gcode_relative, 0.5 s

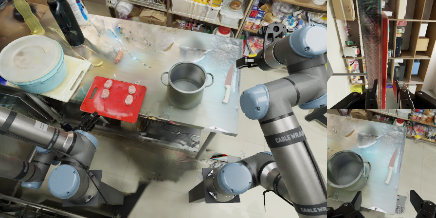R 374 -391 428, 48 -1 -88, 0 -100 1, 88. L 382 317 7, 80 -60 0, 0 0 100, 32. Camera -116 -42 1022, 46 -2 -89, -2 -100 1

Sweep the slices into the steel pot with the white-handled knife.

T2 G91 G1 X19.4 Y-14.2 Z0.1 A0.0 B0.0 C0.0 S32.1
